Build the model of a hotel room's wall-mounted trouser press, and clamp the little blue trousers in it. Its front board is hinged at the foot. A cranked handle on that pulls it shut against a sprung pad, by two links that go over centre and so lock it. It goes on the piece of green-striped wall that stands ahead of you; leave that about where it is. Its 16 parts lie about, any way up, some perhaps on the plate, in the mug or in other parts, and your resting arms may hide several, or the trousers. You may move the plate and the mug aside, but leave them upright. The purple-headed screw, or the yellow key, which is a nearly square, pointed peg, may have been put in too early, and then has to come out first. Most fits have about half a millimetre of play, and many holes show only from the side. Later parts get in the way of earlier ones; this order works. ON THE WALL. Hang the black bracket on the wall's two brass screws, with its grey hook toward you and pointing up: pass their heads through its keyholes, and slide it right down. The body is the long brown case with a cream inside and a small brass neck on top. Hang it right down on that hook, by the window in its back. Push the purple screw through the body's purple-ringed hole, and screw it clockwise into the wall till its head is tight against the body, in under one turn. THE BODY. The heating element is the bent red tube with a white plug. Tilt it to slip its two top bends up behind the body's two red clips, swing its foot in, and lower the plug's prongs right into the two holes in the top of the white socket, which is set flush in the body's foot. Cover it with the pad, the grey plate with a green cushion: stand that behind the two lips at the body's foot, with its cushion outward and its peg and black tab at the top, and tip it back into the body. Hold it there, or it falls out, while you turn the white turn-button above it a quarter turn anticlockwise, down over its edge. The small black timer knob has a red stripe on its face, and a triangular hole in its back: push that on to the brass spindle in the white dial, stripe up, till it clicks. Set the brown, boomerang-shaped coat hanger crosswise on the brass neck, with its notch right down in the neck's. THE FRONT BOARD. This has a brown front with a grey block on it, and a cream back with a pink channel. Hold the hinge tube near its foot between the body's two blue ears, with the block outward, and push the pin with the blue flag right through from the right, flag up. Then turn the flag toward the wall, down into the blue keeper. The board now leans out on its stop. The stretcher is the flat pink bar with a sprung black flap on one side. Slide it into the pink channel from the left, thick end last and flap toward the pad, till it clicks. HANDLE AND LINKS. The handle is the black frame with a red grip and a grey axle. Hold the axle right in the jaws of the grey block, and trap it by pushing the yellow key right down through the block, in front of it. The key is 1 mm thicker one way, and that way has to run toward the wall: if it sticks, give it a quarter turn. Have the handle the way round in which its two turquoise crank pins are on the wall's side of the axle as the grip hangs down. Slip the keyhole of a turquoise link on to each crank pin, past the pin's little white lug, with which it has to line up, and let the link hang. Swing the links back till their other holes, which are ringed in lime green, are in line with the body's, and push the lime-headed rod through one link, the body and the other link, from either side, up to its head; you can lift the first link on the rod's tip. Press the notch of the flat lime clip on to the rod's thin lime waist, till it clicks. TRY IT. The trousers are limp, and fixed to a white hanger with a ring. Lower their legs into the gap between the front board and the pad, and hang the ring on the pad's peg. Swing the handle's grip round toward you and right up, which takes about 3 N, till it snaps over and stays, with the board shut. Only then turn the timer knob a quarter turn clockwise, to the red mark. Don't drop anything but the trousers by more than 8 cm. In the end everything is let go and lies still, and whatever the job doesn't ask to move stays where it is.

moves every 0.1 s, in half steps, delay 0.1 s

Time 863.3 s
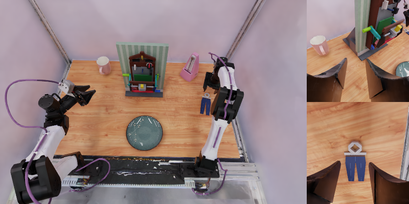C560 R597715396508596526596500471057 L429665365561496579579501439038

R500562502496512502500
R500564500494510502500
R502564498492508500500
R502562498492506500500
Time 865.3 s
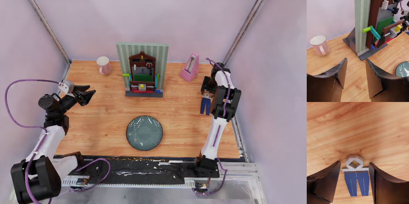C560 R598727397508597524594501465052 L429665365561496579579501439038

R500496500500500500460
R498496500500498500466
R498496500500498500466
R500496500500500500466
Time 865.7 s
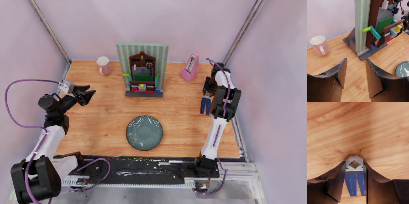C560 R598727397509597524594500465034 L429665365561496579579501439038

hold
R500496500
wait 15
R500496502
hold
R500496502
R500496502
R500496502
R500496502
R500496502
hold
R496466492
R491434484
R487406477
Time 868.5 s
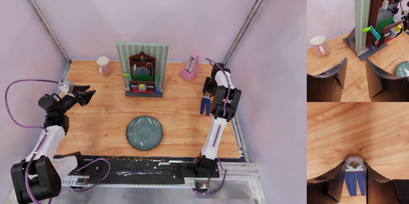C560 R598727396508597523594500465034 L429665365561496579579501439038

R488378473
R489366475508500498490
R486368473508500498490
R486378469
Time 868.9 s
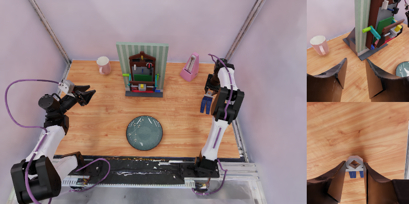C560 R597713392508597523594500465034 L429665365561496579579501439038

R484388463
R482390461
R482390459
R480388457
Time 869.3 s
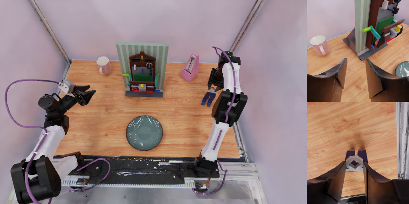C560 R596697388509596525594500465034 L429665365561496579579501439038

R477386455
R469394454502498500490
R459402452504498500490
R433406450514496497490
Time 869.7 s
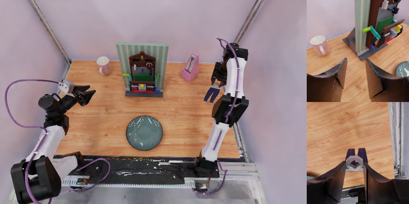C560 R594681384509596527594501465034 L429665365561496579579501439038

R411398451526494495490
R391396454540492492490
R384402461550492491490
R397426480552496491490
